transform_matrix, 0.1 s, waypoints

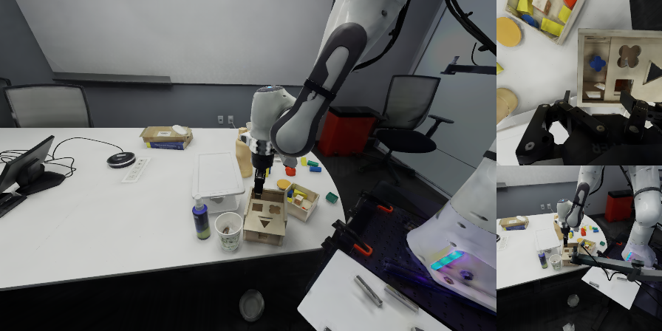R 480 140 158, 0 0 -100, -62 79 -1, 88. Camera 162 524 598, 58 -59 -56, -69 -72 4
matrix: -0.786 -0.618 0.004 0.480 -0.618 0.786 -0.004 0.140 -0.001 -0.006 -1.000 0.158; gripper: 0.088

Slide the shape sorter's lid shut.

matrix: -0.796 -0.605 -0.001 0.477 -0.605 0.796 -0.002 0.139 0.002 -0.001 -1.000 0.135
